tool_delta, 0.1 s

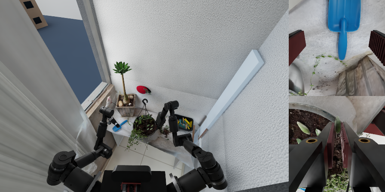R 124 1094 583, -16 99 -1, 18 2 -98, 8. L -289 1144 659, 13 97 19, -69 -5 72, 84. Camera 1254, 0 73 68, 100 -1 0

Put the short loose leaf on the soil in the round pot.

R465477504504495469501 L500500500500500500502
